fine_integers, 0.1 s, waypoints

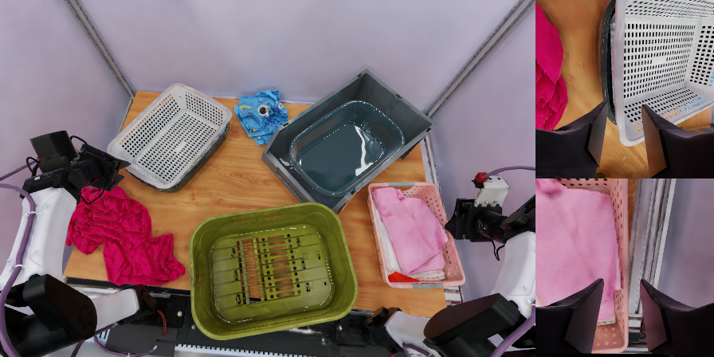R 273 -507 133, 55 1 -83, 9 -99 5, 43. L 348 417 156, 62 15 -77, 75 -40 52, 40. Camera 39 -11 831, 42 2 -91, 8 -100 1
27251,-50740,13326,29805,1643,8997,4256,34828,41701,15581,22694,15603,9241,4005

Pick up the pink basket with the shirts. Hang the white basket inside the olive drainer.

27199,-50797,13079,29806,1653,8998,4164,36484,40944,11714,22692,15701,9307,4010
